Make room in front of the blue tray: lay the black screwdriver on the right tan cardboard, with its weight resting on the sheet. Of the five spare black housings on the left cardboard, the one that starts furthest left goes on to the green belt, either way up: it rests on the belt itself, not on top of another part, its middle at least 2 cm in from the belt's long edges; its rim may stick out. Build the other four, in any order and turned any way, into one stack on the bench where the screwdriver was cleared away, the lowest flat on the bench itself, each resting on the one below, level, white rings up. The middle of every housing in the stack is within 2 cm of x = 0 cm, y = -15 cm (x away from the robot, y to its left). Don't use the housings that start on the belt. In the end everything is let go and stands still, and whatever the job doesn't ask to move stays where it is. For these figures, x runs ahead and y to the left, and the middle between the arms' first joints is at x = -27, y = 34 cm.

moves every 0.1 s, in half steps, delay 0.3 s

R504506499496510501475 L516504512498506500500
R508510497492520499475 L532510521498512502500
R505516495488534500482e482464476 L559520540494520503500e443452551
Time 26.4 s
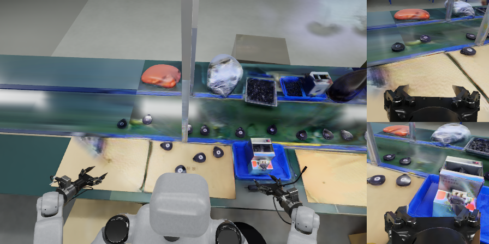C555 R603769345473556579594498534088e590743203 L382774355537558573590498457089e376736215

R507520495486546502495e491392467 L579526555493528505500e427440578
R506532487479552505500 L598536562491534507500
R507536483477554506500 L601536566491536507500
R504534487479554509500e534422521 L603534567491536507500
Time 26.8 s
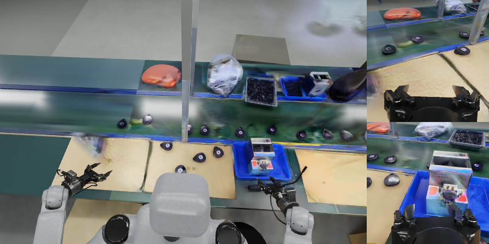C555 R606772345489560579599501514064e589738201 L390776361543560568585499447089e369732222

R504534489481554511500e548450539 L602532571493536507500e441462657
R509532491482554515500 L602534569493536507500e456462664
R507530491484556517500 L600538570493536509500
R511528492491558518500 L598534572496536511500
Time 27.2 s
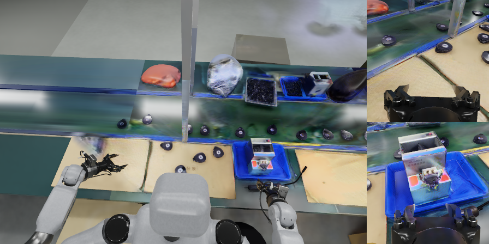C555 R610778342516571569595507471063e593718202 L411782374555566552569499428089e354725248

R509528493493556519500 L600536572496536511500
R513530492493558519500 L600536572496534511500
R519528495497560521500e551528571 L598536572496534511500
R517526495501558520500e537528559 L594534571498534510500
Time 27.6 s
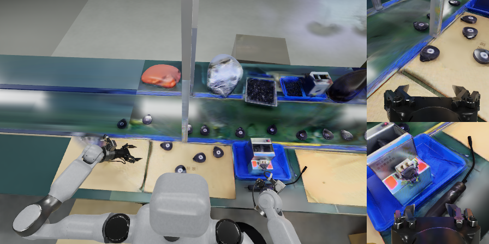C555 R613785340532580551573514433063e605716214 L432788389562571534548500412089e350719282

R517526495503556520500 L587534570500532510500
R514522496502544516500 L565528555499524508500
R512516496504534512500 L547522543499516506500
R508508499503518506500 L520512525498508502500
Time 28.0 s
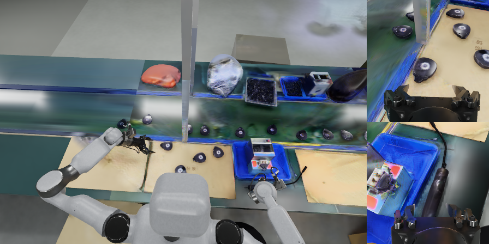C555 R616791338538586534536521409063e614720226 L452795402563576517524501403089e358717314

R504504499 L505506509
L494504503
L498504498
L498504498
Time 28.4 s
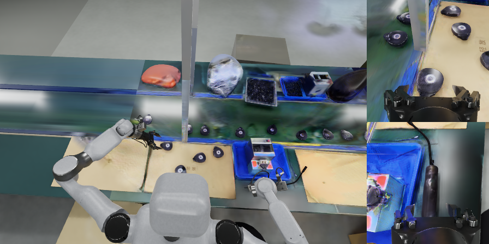C555 R618793338538588529516524404063e617720231 L460797409562578509514501401089e367716329

hold
hold
hold
hold
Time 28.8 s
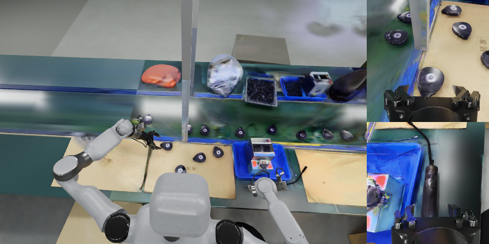C555 R618793337538588529516524404063e617720232 L460798409562578509514501401089e367716329

R505516507501508494500 L512516502
R510534513500516486500 L527530502
R512554514498516486500 L541544502
R518560513498514488500 L545550503
R519550507497508494500 L539544502
R515536504 L531534501
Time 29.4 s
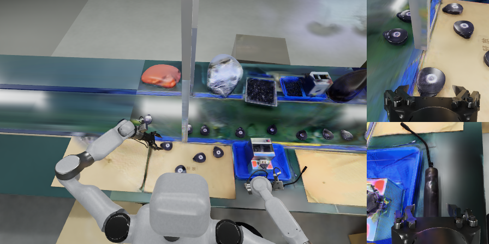C555 R620797340546585526509525404063e620719238 L463802410562578510514501401089e369718331

R510518502 L514516502
R504508499 L506504499
Re499508496
hold
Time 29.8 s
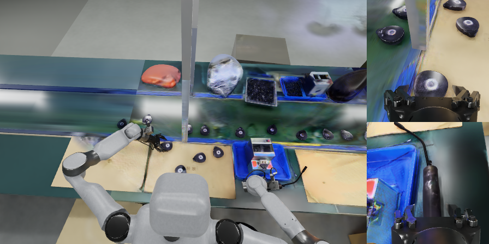C555 R623806342550583523506524403063e623719246 L470809410562578509514501401089e372721335

hold
hold
hold
hold
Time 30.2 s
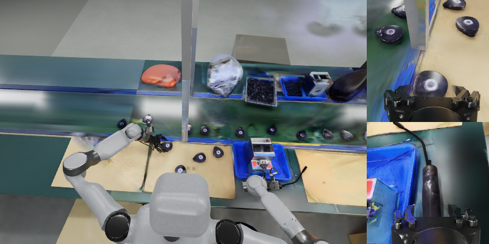C555 R624806342550583523505524403063e623719246 L470810410562578509514501401089e373721336

hold
hold
R500500498500500500460 L500500502500498502466
R500500500500500500460 L500500502500498502466
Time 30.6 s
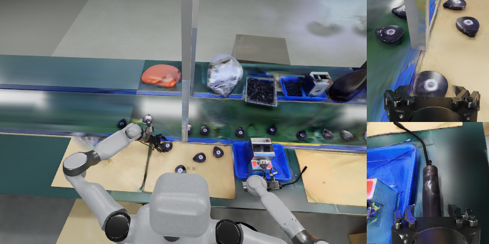C555 R624806342550583523506524403063e623719246 L470810410562578509514501401089e373721336

R498500500500500500469 L504498497500500500475
R498500502502500500484 L502498500500500500485
R498500502502500500484 L500500500500500500485
R498500502500498500484 L500500500500500500485
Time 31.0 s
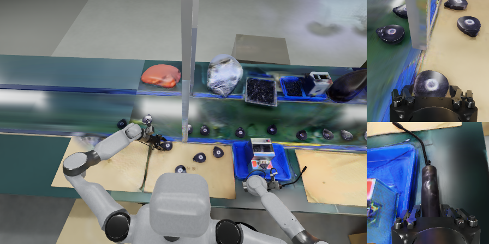C555 R624806341550583523505523403038e623719246 L470810410561578510515501401070e373721336

L501484504
L499468508500496500490
R500480502 L501456544502480500490
R502460502 L501458575502466500490e510480511
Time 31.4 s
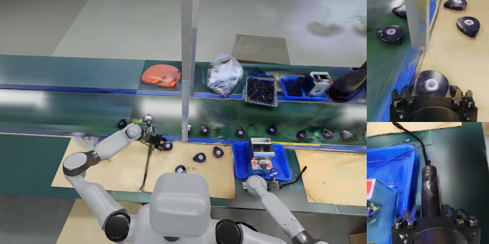C555 R624806341550583523506524403038e623719246 L470809410561578509514501401070e373721336

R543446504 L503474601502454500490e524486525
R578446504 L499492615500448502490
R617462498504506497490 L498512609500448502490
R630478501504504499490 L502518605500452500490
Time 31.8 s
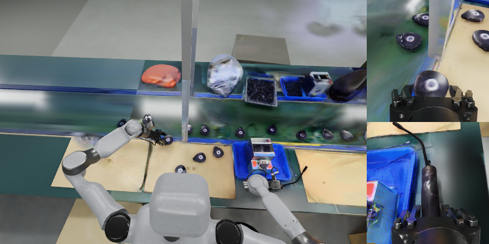C555 R625802341549584522507522403038e622720243 L471802421559578521532501405070e374719337

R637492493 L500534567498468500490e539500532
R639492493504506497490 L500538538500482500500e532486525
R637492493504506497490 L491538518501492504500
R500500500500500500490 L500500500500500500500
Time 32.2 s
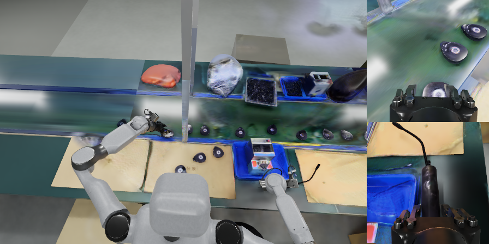C555 R645798340549584523507522403038e619721235 L472803441549578540562501422056e381721343

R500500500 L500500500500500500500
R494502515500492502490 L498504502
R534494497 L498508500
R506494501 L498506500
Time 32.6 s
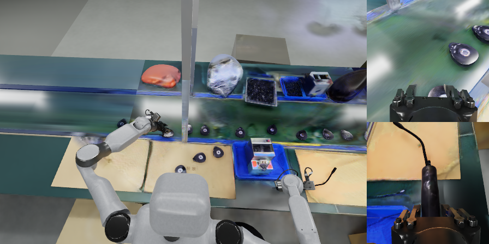C555 R659798339549584522506523403038e618721233 L472806445547577542566501425055e384719346

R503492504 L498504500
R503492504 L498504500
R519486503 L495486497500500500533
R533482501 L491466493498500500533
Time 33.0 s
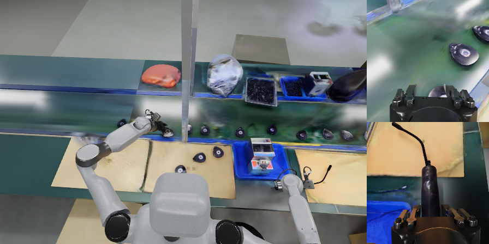C555 R661799339549584523507522403038e618721234 L472806445547577543566501425055e384719346

R568484498 L473456466489514492524
R594488494 L459458442481528485507e474448474
R620492490504506497490 L440484450482526487500e483454480
R626492491504506497490 L445500460484522490500
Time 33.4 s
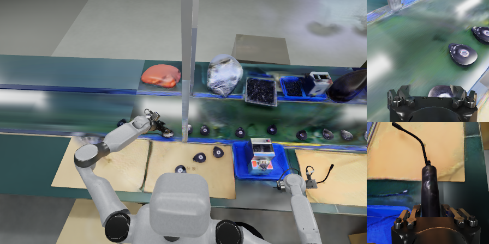C555 R665797340549584523508522403038e618721234 L472803442549578539564498423083e383717345

R630494490 L477520483491510495500
R632496488 L503530508
R634496488502506498490 L532542509
R633496486502508498490 L538546510e537510529
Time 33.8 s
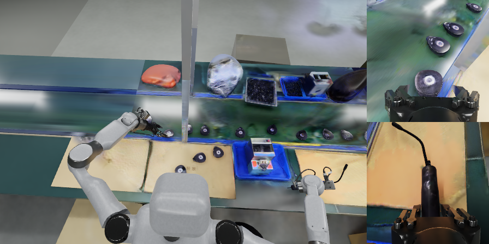C555 R686796339549584524507524403038e620721237 L464800432562576520548483414087e380712342

R625506483500506498490 L530538510e532504525
R619512484 L517532506
R584526481 L505516505
R554534484500506500490 L502508502
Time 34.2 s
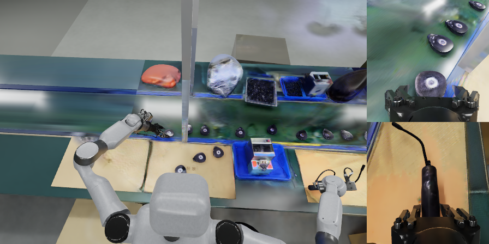C555 R711796338550583524506525403038e623721246 L470807434562576520548482414087e384714346

R523534488
R509526495
R503518495
R503512495 Le509486505
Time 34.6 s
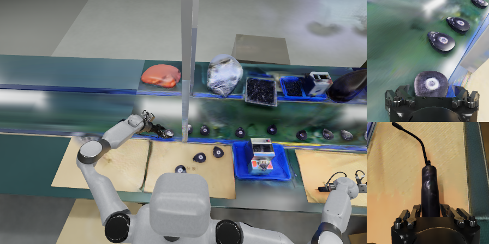C555 R725801337551583524504525403038e625720256 L471810434562576520548483414087e387714348

R504504497 Le509486505
L496500501
hold
hold
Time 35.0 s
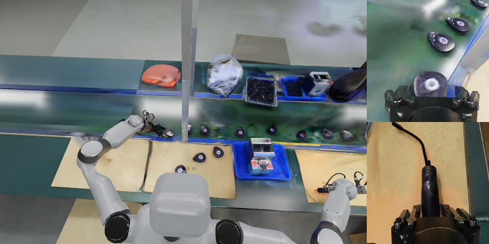C555 R725804336551583523504525403038e625720257 L472810434562576520548482414087e387714348

hold
hold
hold
hold
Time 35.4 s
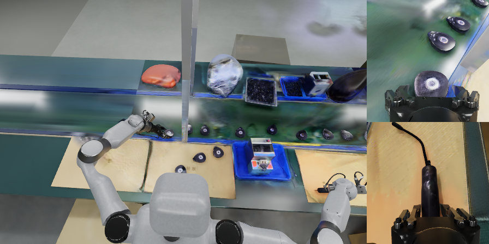C555 R726804336551583523504525403038e625720258 L471810434562576520548483414087e388713348

hold
hold
R500506500 L502500500500500500468
R500510500 L502500500500500500468
R500508500 L502500498500500500476
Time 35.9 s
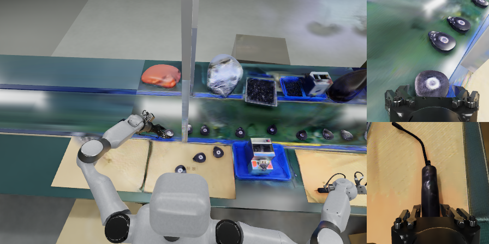C555 R726804336551583523504525403038e625720258 L471810434562576520549483414087e388713348

L500500498498500500485
L500500498498500500485
L498500500500500500485
L498480502
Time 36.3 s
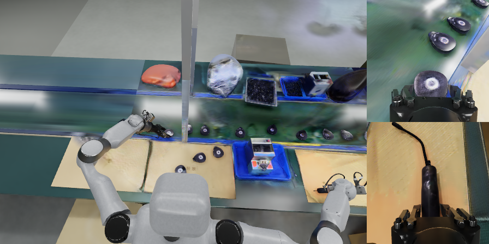C555 R726805336551583523504525403038e625720258 L471810434562576520549483414070e388713348

L499458504502498502490e499466494
L500454540516480510490e495460491
L499468571529462520490
L508506541521472515490
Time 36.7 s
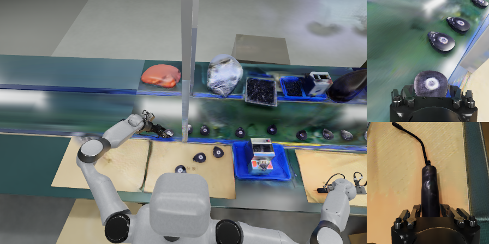C555 R726805336551583523504525403038e625720258 L471808434562576520549483415070e388712348

L514534514509488507490
L505542503
L504532499
L500516502e509496507
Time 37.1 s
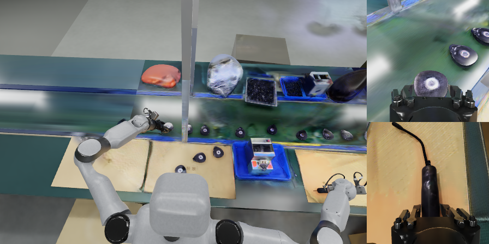C555 R726805336551583523504525403038e625720258 L471805445547577542566501425070e388707347

L498512502e511492504
L496506503
L496504501
L496504499
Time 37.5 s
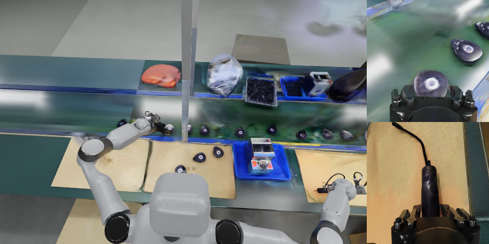C555 R726805336551583523504525403038e625720258 L472810445547577543567501425070e389710349

L496504499
L496504499
L496504499
L496504499
L498504498
R500500500498500500540 L498504500500500500518
R500500500498500500540 L498502500500500500518
R496478501500500500540 L495478497500500500515
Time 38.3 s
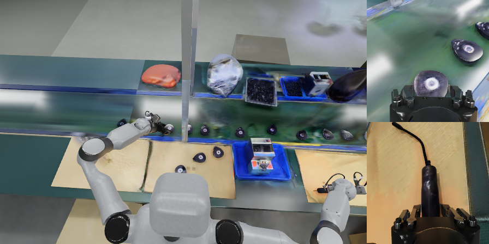C555 R726805336551583523504525403038e625720258 L472810445547577543567501425070e390709349

R492458499500500500524 L493450495502500498505
R452444503497482494511 L466432473503496495500
R412442509494462487500 L438430449503494493500
R374462511495446483500 L412442428505492493500
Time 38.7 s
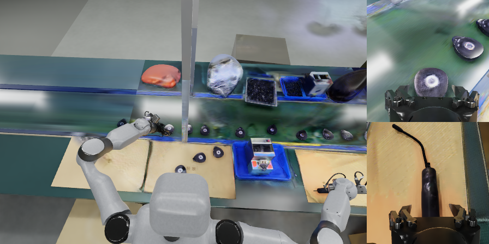C555 R726803335551583522503524403080e625720256 L470810444546578543567501426087e388708347

R353482516495436479500 L405456419505490495500e405478391
R342498510497432478500 L404466413505490493500e409490382
R340500510499432478500 L404462415507490493500
R342506502501436482500 L403466420507490493500
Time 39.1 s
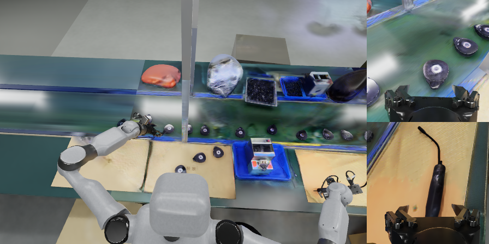C555 R710793335553578533531519407087e619720237 L454799434545576547571502430087e373703332

R345506503504438483500 L409464423507490493500
R348506499502440488500 L432470440505492493500
R348508499502442490500 L453474457503496493500
R352506498503444491500 L481480479
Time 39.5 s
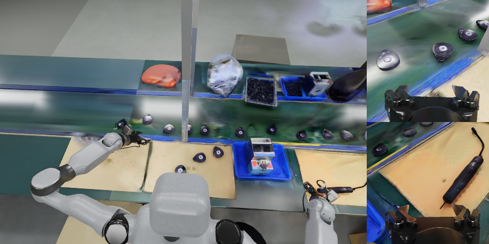C555 R681791336544569558572510432087e607717216 L433793418543572554576502436087e357705308

R352508496499446496500e456506460 L495488497
R354506498498448498500e462520465 L508492501
R357504504500448498500 L506492501
R357504504496448499500 L506492501
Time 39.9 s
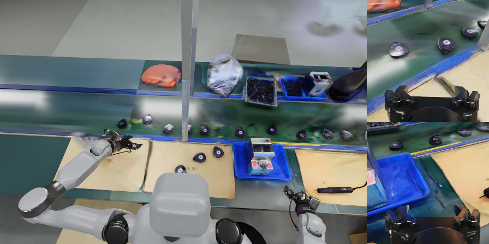C555 R651791336522564574595505468087e597712205 L424791411543571556579501438087e351712292

R356508500492450499500e491510493 L504492501
R359504503493452497500e495526495 L504494501
R358500508495452497500 L502496502e502486502
R357504518493456497500 Le503486504
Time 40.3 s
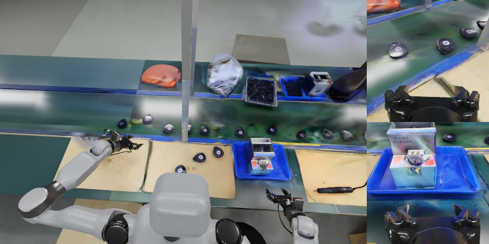C555 R623792336494566575600503505087e593712202 L424790410544571556578501438087e351711292

R359504530495460495500e537518531
R366506549495470495500e551532545
R370504566498478498500
R384504586498490498500
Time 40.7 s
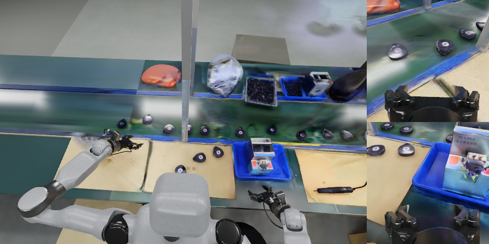C555 R595793338474570567593501536087e596715205 L425790411544570556578501438087e351710292

R402508598498502498500
R418508612498512498500e590510652
R433510617498520500500e582494678
R447512615498524498500
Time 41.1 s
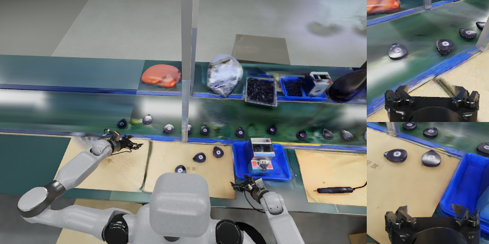C555 R573794354469572563589499545087e610720221 L424790411544570556578501438087e351710292

R463514615500528498500 Le503486504
R472510593500522498500 Le503484504
R482510567498516498500
R493506535500508498500
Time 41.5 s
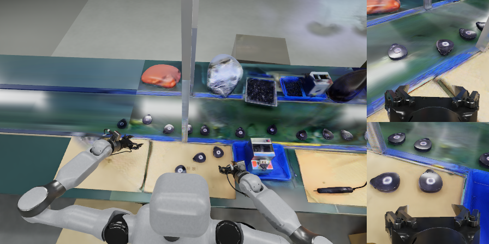C555 R560795378480572567596500529087e624721254 L425790411544570556578501438087e351710292

R500502512
R504502499
R504504497
R504504497
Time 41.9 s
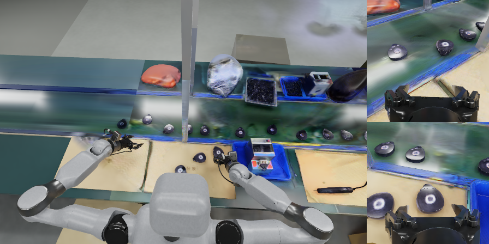C555 R557796390486572568598499520087e626719275 L425790411544570556578501438087e352708293

R502504498
R502504498
hold
R500518512
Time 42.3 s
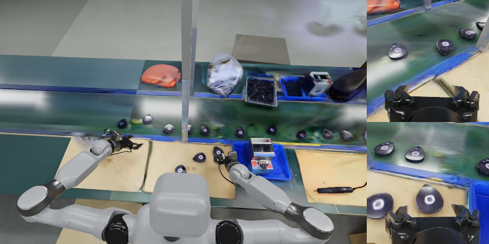C555 R557796390487572568598499520087e626719275 L424790411544570556578501438087e352708293

R498532527
R498546539
R496552543
R497544535
R498534527
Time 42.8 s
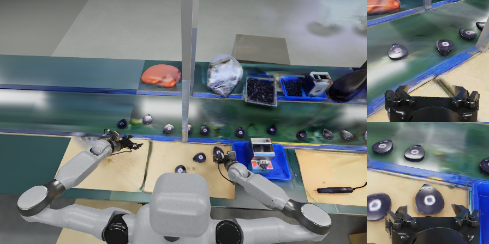C555 R557801393487572568598499520087e625719280 L425790411544570556578501438087e352708293

R500516516
R501506506
hold
hold
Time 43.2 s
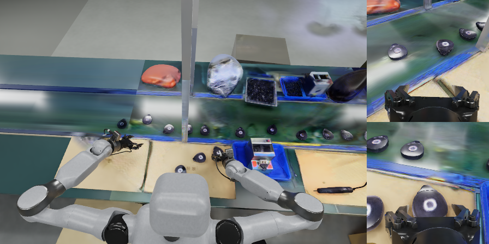C555 R556808400487572568598499520087e624719289 L425790411544570556578501438087e352708293

hold
R498500500500500502467
R500500500500500502467
R502500500500500500476
R502500500498500500485
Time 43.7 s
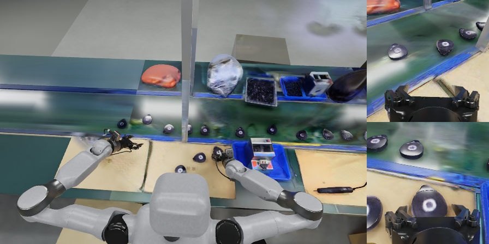C555 R556809400487572568598499520083e624719290 L425790411544570556578501438087e352708293

R502500500498500500485
R500500500500500500485
R501478496
R502454490500498500490
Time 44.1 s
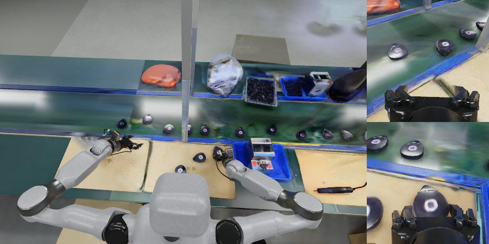C555 R556808400486572568598499520069e624719289 L425790411544570556578501438087e352708293

R511442450502488502490
R517444410502478502490
R528470376500474502490
R523482371500472502490
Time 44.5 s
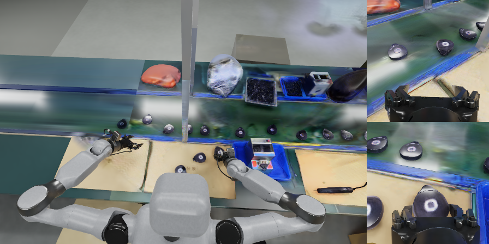C555 R557804397486573567598499522069e624719282 L425790411544570556578501438087e352708293

R532494366500474502490
R532492368500474502490
R547496373500480500490
R557494380502484500490
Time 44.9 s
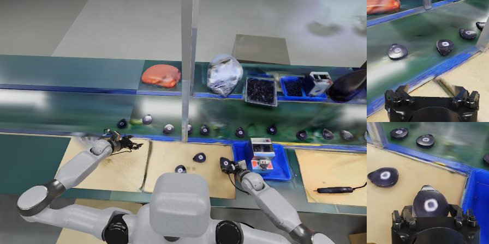C555 R564799373473573563591499540069e622721248 L425790411544570556578501438087e352708293

R577498391500496500490e418466385
R598500402500506500490
R622502435500522498490
R638504461500536498490e448520449
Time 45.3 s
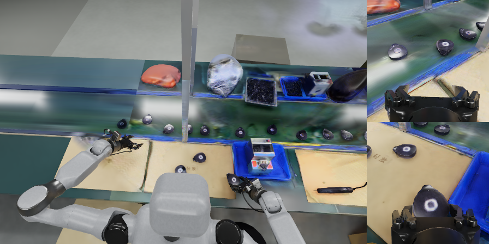C555 R573798347463572559585500553069e608719218 L425790411544570556578501438087e352708293

R637508483500540500490e467536469
R634516492500542500490
R590532496502528500490
R548546497502516500490
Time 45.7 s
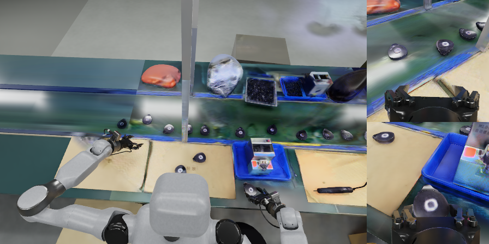C555 R597799335474573564592500538069e596717204 L425790411544570556578501438087e352708293

R516542500500506502490
R502526502
R500514502
R498508502
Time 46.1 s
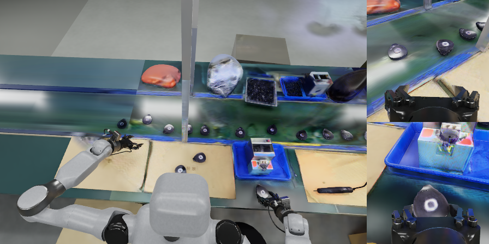C555 R613807334486572568598499521069e595722203 L425790411544570556578501438087e352708293

R499502504
hold
hold
hold
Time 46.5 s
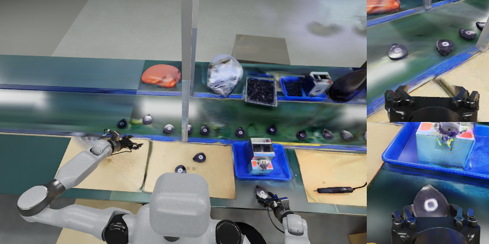C555 R614809334486572568598500521069e595723204 L425790411544570556578501438087e352708293

R498502500500500500519
R500502500500500500519
R499480496500500500516
R499456494500498500505
R455444507500480498500
